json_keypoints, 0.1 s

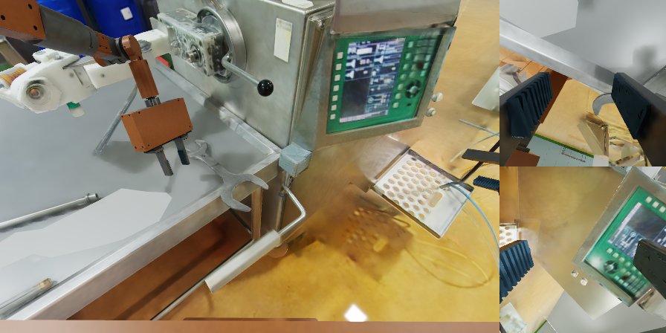R 418 -503 178, 79 37 -48, 15 65 74, 88. L 494 197 111, -40 -22 -89, 84 -48 -25, 54. Base. Camera 60 -1 567, 69 0 -73, 0 -100 0
{"right": {"points": [323.1, -547.8, 236.6, 410.1, -538.3, 138.3, 426.1, -467.9, 218.6]}, "left": {"points": [541.3, 222.9, 217.5, 524.5, 178.7, 101.2, 462.8, 214.3, 120.0]}, "base": [0.0, 0.0, 0.000]}

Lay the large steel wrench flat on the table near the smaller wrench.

{"right": {"points": [323.0, -547.8, 236.6, 410.1, -538.3, 138.4, 426.1, -468.0, 218.9]}, "left": {"points": [557.9, 185.6, 199.4, 549.6, 142.8, 81.6, 489.8, 184.5, 93.9]}, "base": [-0.1, 0.0, 0.001]}
